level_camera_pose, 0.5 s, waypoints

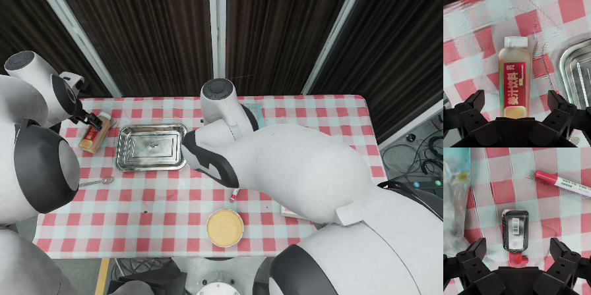R -11 804 337, 1 100 -1, -14 -1 -99, 84. L -478 800 421, 0 100 0, 95 0 -32, 85. Camera 884, -1 92 38, 100 1 0
R497701334501600499486499401084 L380700355500600500595500468085

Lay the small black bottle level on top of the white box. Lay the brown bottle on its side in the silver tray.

R496715335500600500486500401085 L379714356500600500595500468085
